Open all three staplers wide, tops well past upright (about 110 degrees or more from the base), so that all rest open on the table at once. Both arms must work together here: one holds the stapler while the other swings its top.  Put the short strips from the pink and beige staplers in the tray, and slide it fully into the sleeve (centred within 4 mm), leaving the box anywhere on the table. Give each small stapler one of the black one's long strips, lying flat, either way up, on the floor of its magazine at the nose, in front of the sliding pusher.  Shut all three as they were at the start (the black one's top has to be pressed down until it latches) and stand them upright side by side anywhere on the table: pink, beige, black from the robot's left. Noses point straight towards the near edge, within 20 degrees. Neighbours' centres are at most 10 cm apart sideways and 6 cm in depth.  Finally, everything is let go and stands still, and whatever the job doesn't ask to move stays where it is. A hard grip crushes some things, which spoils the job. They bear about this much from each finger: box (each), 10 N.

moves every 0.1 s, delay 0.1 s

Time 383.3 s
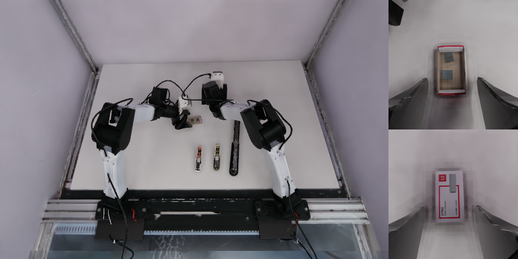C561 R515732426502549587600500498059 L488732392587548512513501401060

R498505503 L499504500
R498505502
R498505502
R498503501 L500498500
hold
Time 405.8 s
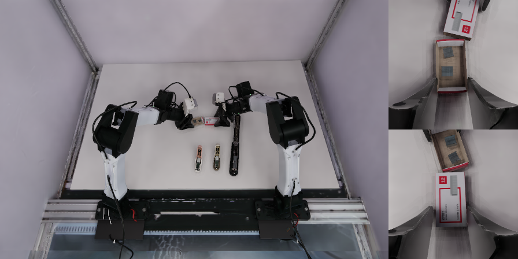C561 R515733391414551502502501600038 L491734389581556518523500403035

L508499495500503500500
L508499495
L507499495500502499500
L505499496
L504500497
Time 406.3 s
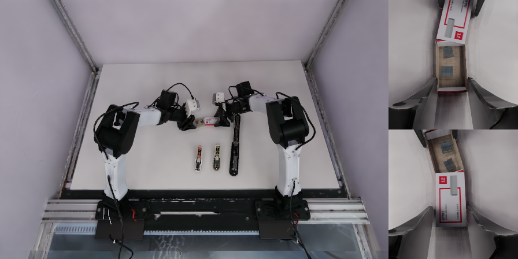C561 R515733391414551502502501600038 L493733388581556517520500402035

L504499497
L504499497
L504499497
L504499497
L504499497
L504499497
L503499497
L502500497
L502500497
L502500497
L502500497
L502500497
L501500497
L501501497
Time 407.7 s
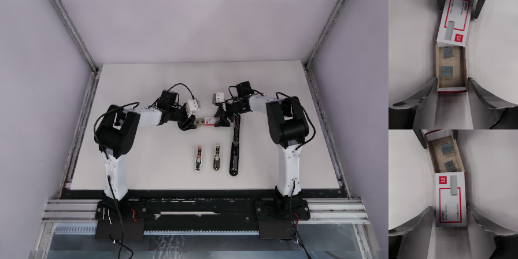C561 R515733391414551501502501600038 L494733388581556517520501402035

L501501497
L501501497
L500501497
L500501497
L500501498499503500500
L499501499499505500500
L499501500499507500500
L499500500499508500500
L499500500499509500500
L499500499499509501500
L500499499499510501500
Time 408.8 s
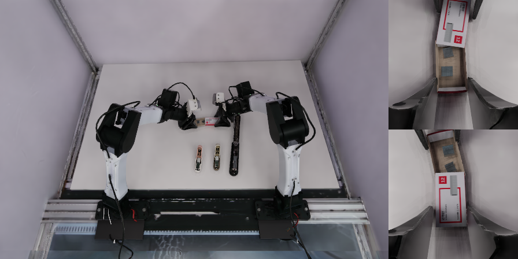C561 R515733391414551502503501600038 L494733389582555512513501401035

L501499500499510501500
L501499500499510500500
L501499500499510500500
L504499499498509500500
L506499498498509501500
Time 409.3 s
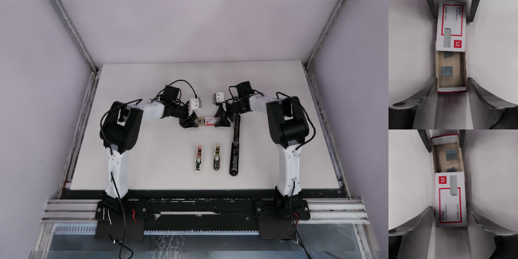C561 R515733391414551502503501600038 L497733390583555503503502400035

L508499498498507501500
L509499497498505502500
L510499497499504502500
L507499497499503502500
L506500497499502502500
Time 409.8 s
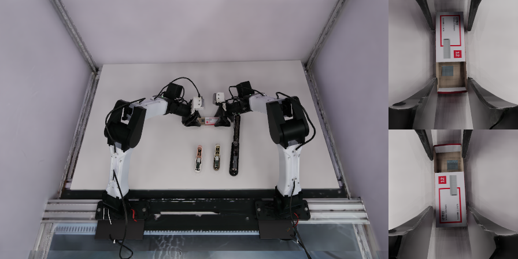C561 R515733391414551502503501600038 L500733391584554499497502400035

L506501497498501502500
L508501498498501502500
L509501498498501502500
L507500498498501503500
L503500498498500503500
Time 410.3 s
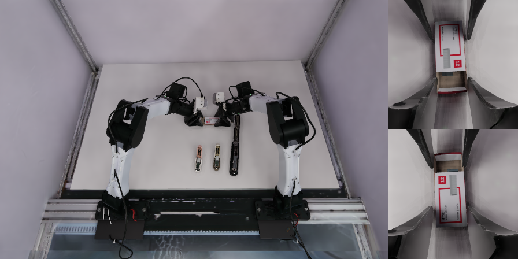C561 R515733391414551502503501600038 L503733391584554497496502400035

L500501498498500503500
L499501498498500503500
L499501498498500503500
L499500498498500503500
L499501498498499503500
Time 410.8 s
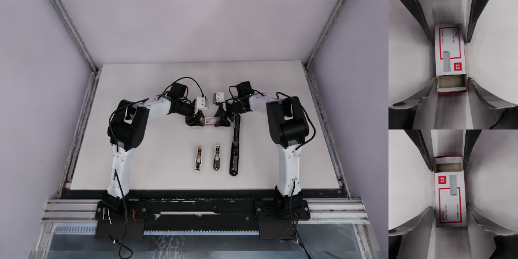C561 R515733391414551502503501600038 L503733391584554497495502400035

L498501498
L499501498
L498501499
L498501499
hold
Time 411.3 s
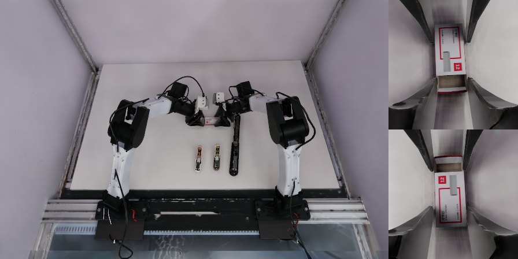C561 R515733391414551502503501600038 L503733390583555496495501400035

hold
L499501500500500501517
L499500500500500501517
L499500501500500501514
L498499505
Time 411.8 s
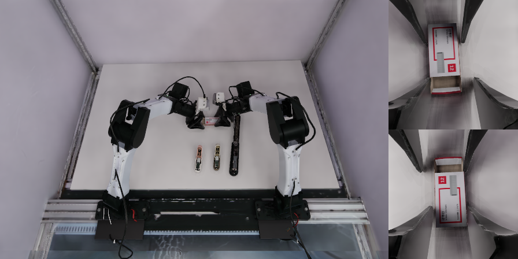C561 R515733391414551502503501600038 L504734389583556494494498400051

L497498506
L497499506
L498499506
L492498507502498498500
L488498507502497497500
L486499506502497496500
L486499505502497496500
